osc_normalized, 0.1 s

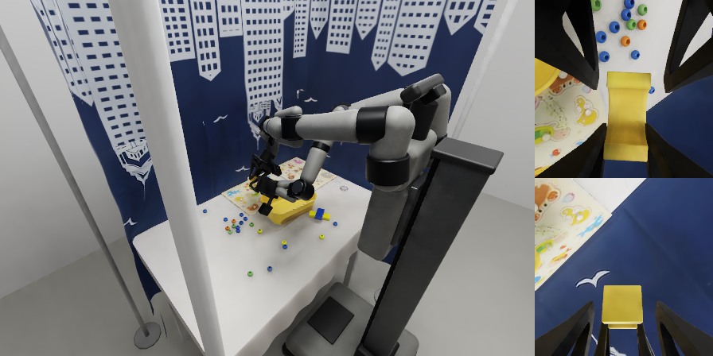R 464 136 152, 92 4 -38, 23 73 64, 50. L 504 110 162, 16 60 -78, 21 75 62, 30. Camera -187 735 772, 59 -60 -55, -72 -70 0

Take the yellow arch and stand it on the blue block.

[0.022, -0.001, -0.003, 0.000, 0.000, 0.000, -0.12, -0.001, -0.002, -0.001, 0.000, 0.000, 0.000, 0.57]
